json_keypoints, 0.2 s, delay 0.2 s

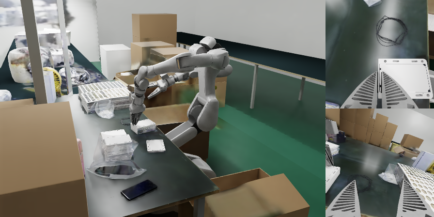R 361 -271 185, 93 -3 -36, 9 -94 32, 119. L 525 -4 63, 8 -33 -94, -97 -23 0, 8. Camera 955 1751 825, -32 -88 -34, -94 34 0
{"right": {"points": [248.9, -267.4, 228.4, 354.4, -205.9, 162.7, 366.8, -337.1, 206.6]}, "left": {"points": [515.5, 35.6, 175.8, 511.1, -7.1, 62.9, 538.8, -0.5, 62.9]}}

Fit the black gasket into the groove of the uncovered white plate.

{"left": {"points": [514.9, 36.0, 185.3, 490.9, -11.4, 72.4, 557.7, 4.5, 72.4]}}
